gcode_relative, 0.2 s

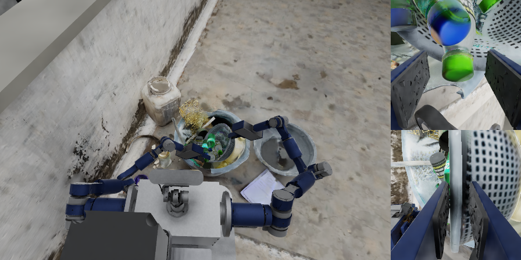R 507 -265 407, 20 55 -81, -5 -82 -57, 16. L 409 -118 289, -1 -76 -65, -12 -65 75, 50. Camera -182 -49 1554, 53 0 -85, 3 -100 2

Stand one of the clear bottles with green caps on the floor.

T1 G91 G1 X0.0 Y0.0 Z0.0 A0.0 B0.0 C0.0 S0.0
T2 G91 G1 X-0.3 Y-3.7 Z-3.3 A0.0 B0.0 C0.0 S49.5
